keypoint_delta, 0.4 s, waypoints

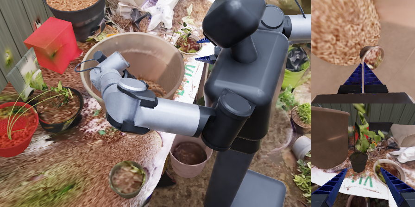R 184 1113 1129, -95 28 15, 14 -3 99, 103. L -50 1115 833, 38 90 21, 77 -44 46, 6. Camera 1269, 0 80 60, 100 1 0

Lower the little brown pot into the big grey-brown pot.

L501509501496501496505496502
